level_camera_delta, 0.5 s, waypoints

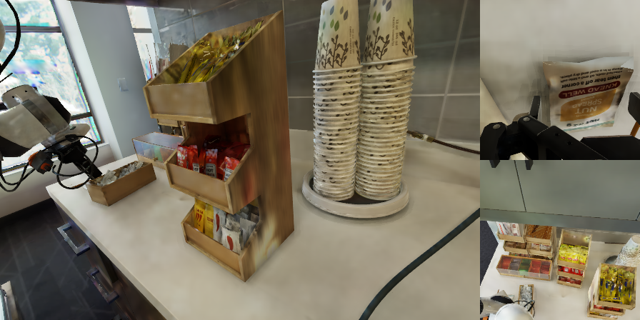R -531 313 727, 20 95 24, -76 -1 65, 89. Camera 324, -5 37 93, 99 13 0

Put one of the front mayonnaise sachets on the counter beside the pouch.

R549397459491512488478
